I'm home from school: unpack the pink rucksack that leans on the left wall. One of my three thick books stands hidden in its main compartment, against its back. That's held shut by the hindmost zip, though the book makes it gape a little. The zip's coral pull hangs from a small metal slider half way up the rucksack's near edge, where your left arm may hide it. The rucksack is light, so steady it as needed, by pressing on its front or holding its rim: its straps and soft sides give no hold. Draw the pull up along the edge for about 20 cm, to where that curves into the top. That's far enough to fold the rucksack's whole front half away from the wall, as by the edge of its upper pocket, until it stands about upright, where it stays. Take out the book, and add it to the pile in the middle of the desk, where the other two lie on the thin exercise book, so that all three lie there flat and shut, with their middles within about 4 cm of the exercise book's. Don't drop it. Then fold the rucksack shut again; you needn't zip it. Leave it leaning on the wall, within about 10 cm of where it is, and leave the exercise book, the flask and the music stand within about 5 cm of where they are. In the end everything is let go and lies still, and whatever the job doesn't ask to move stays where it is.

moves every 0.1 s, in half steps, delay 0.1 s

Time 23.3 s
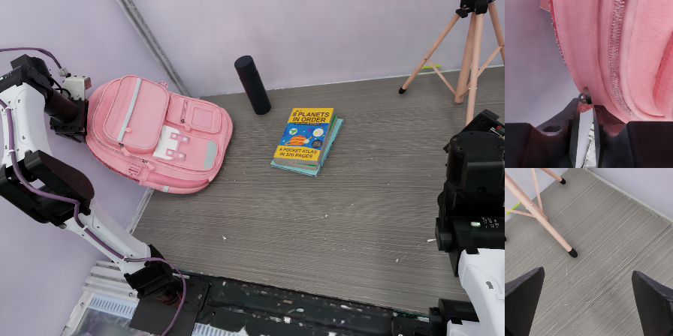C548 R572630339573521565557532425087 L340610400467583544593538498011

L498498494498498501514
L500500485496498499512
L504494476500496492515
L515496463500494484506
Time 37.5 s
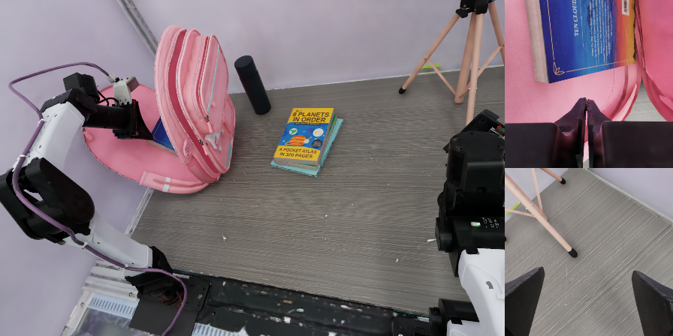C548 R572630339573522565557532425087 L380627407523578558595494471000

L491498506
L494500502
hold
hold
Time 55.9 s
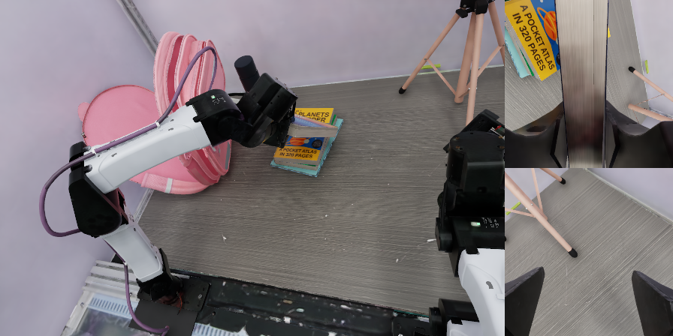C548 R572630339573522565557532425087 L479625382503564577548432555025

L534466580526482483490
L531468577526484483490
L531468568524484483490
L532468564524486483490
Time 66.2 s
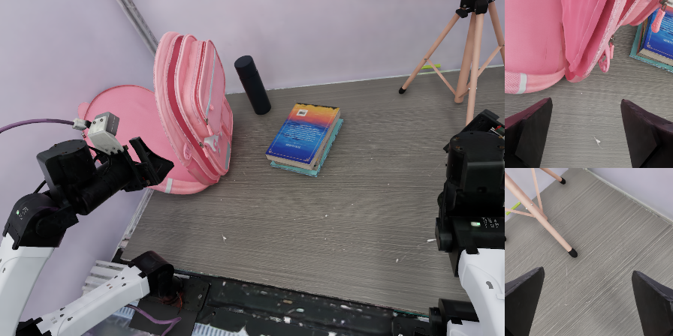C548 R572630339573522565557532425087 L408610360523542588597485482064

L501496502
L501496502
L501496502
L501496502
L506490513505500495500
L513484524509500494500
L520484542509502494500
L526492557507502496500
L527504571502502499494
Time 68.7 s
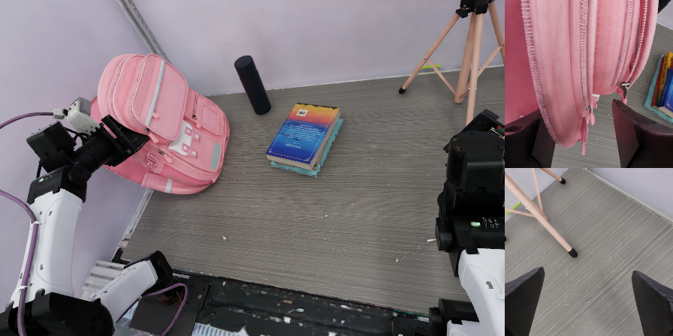C548 R572630339573522565557532425087 L388611385516535592594467496048

L450540514500502484500
L450542514502502483500
L459538511502504485500
L458548505500502484500
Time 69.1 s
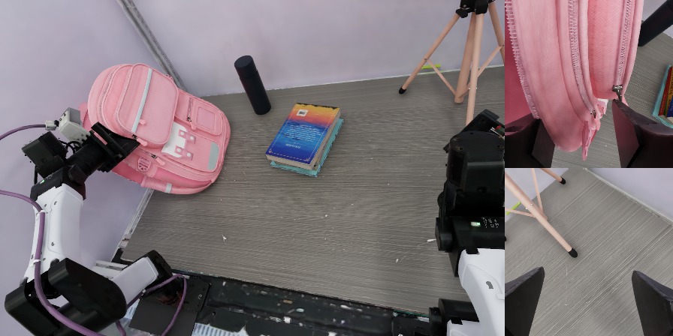C548 R572630339573522565557532425087 L376616388512534593592460503048

L463552502497504482500
L467550492498506484500
L471550485496506485500
L483542474497510488500
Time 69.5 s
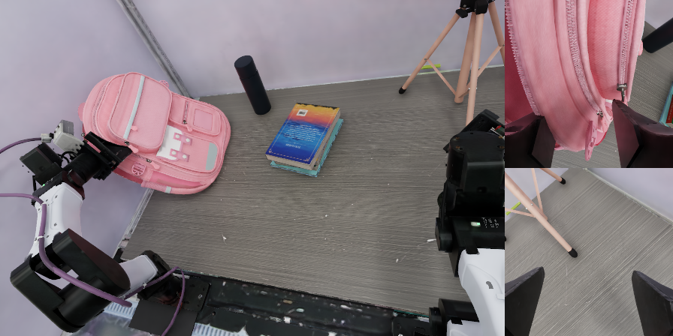C548 R572630339573522565557532425087 L367622389510535593589454508048

L491532467498512492500
L497532459498514492500
L504536453495516491500
L509538442492514486500
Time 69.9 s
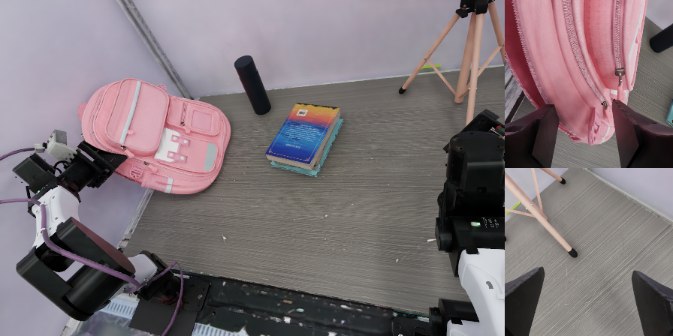C548 R572630339573522565557532425087 L361624385509535593589454508048

L515536432491512482500
L524528421490502480500
L536518420492496479500
L545510436495498483500
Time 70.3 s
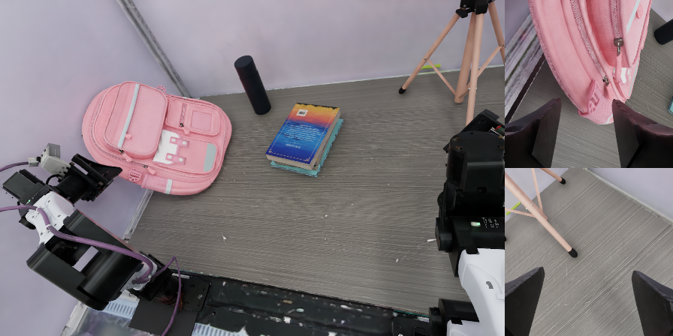C548 R572630339573522565557532425087 L358626377508537593587452512048

L550508447498498484500
L549514458498496484500
L543516461498494484500
L541512466498494486500
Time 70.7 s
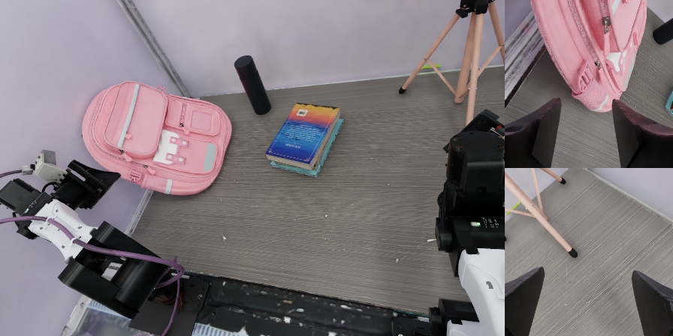C548 R572630339573522565557532425087 L362623370503536593587453515048

L533514470496492485500
L527520476495494481500
L525520477496492485500
L522516475497490488500
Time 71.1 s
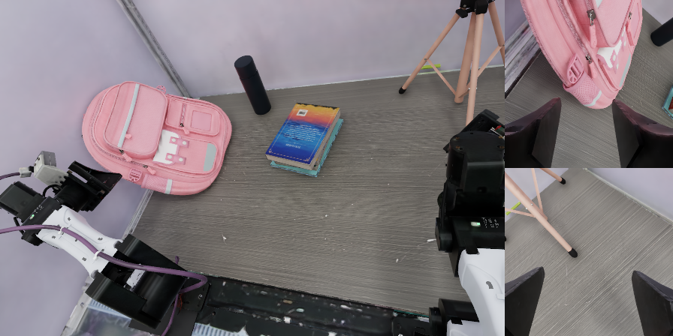C548 R572630339573522565557532425087 L365621367500533594588455516048

L519516478497492488500
L514520484496494486500
L508528492493496483500
L507532494493498481500
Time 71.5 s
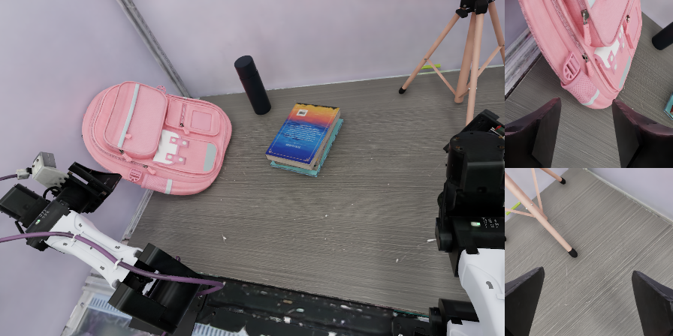C548 R572630339573522565557532425087 L367619364496531595589458518048

L507530494493498481500
L507530494493498483500
L507526496494500485500
L507518496495500489500
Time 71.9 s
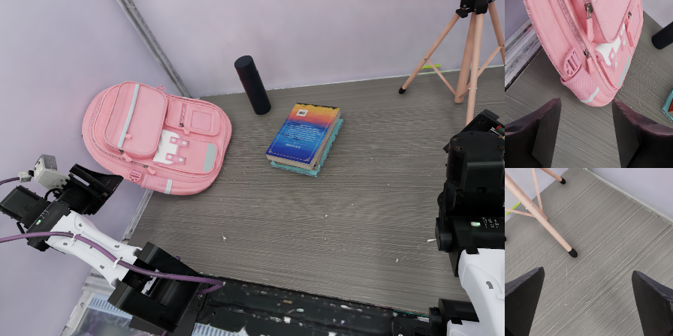C548 R572630339573522565557532425087 L368621364496533594587455520048

L504506499498502494500
hold
hold
L504496501
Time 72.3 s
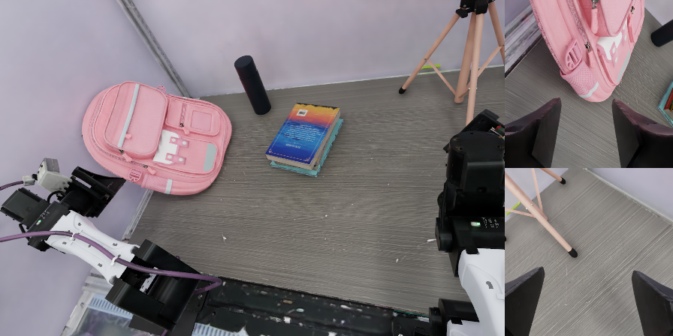C548 R572630339573522565557532425087 L368623364497535594585451521048

L504496501
L502496501
hold
hold
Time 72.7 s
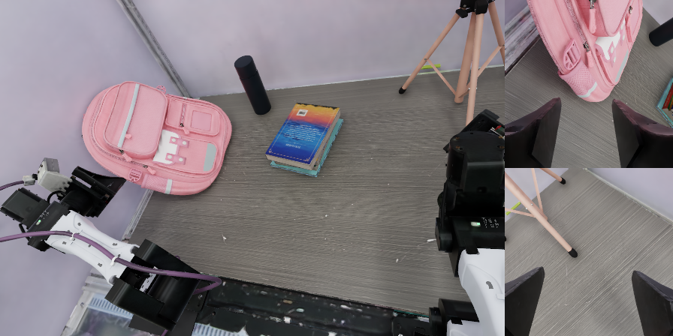C548 R572630339573522565557532425087 L368623364498535594585451520047

hold
hold
hold
hold
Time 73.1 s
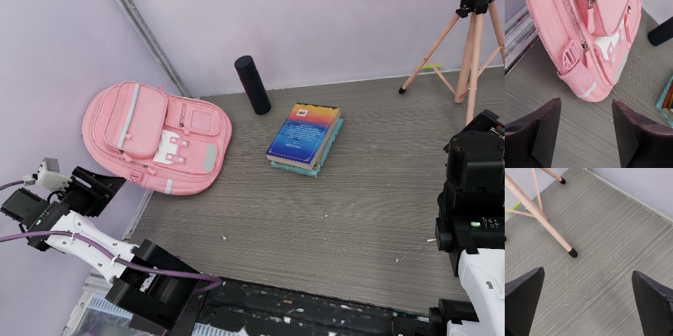C548 R572630339573522565557532425087 L368623364498534594585451520047

hold
hold
hold
hold
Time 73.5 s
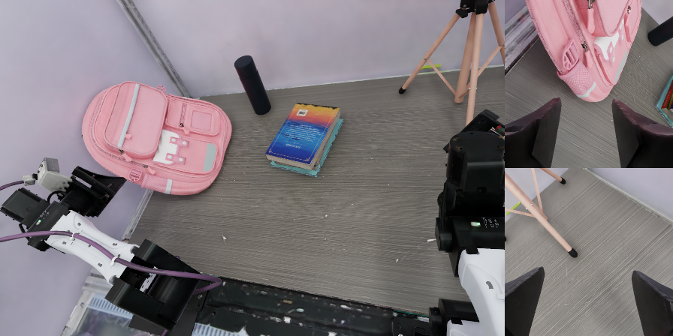C548 R572630339573522565557532425087 L368623364498534594585451520047

hold
hold
hold
hold
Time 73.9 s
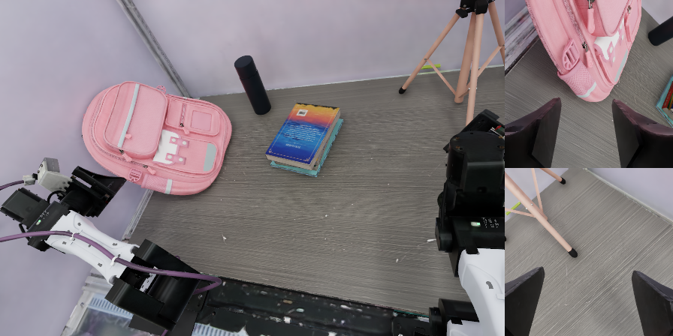C548 R572630339573522565557532425087 L368623364498534594585451520047

done
